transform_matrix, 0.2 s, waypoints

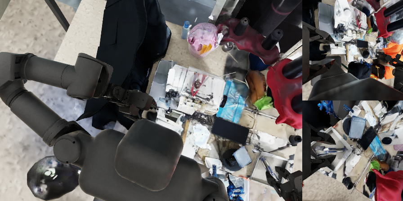R 173 -510 47, 41 39 -82, 69 -73 0, 37. L 203 46 207, 1 -62 -78, -100 -1 0, 55. Camera 57 -9 1228, 19 7 -98, 35 -94 0
right matrix: 0.600 0.686 0.412 0.173 0.564 -0.728 0.390 -0.510 0.567 -0.002 -0.824 0.047; gripper: 0.037
left matrix: 0.011 -1.000 0.006 0.203 -0.784 -0.012 -0.621 0.046 0.621 0.002 -0.784 0.207; gripper: 0.055

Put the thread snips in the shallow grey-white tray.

right matrix: 0.604 0.679 0.416 0.169 0.560 -0.734 0.384 -0.514 0.567 0.001 -0.824 0.089; gripper: 0.038
